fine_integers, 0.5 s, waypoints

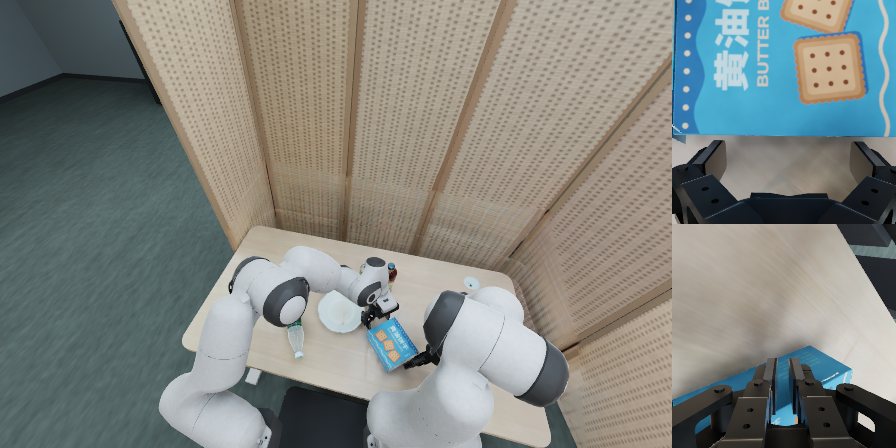R 226 -316 54, -11 60 -79, -40 70 59, 10. L 387 -211 40, -24 -14 -96, -50 86 0, 85. Camera -99 -39 1129, 69 2 -72, 5 -100 2
22573,-31627,5412,-6622,28694,9985,971,38688,-21098,3986,7491,-27651,1023,8481

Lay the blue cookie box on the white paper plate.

22648,-31646,3357,-6707,28869,9716,1013,39032,-21161,2292,7328,-27822,1045,8500
